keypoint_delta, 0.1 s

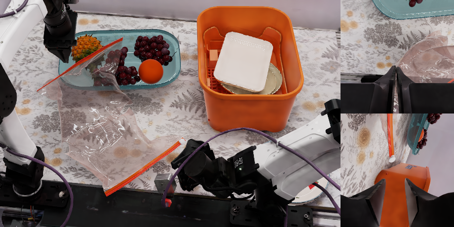R 51 1046 817, -51 42 75, -29 -91 31, 34. L -265 897 1000, 2 92 39, 100 0 -4, 0. Camera 1145, 0 74 67, 100 0 0

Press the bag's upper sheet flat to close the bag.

R501514502502488510508495505
